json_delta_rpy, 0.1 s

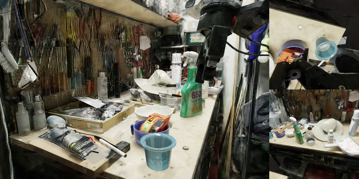R 364 52 192, 14 26 -96, -30 93 21, 88. Camera 311 474 257, 47 -86 -19, -88 -47 -3

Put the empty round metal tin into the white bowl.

{"arm": {"position": {"x": -1.3, "y": -5.5, "z": 0.0}, "grip": 0.55}}
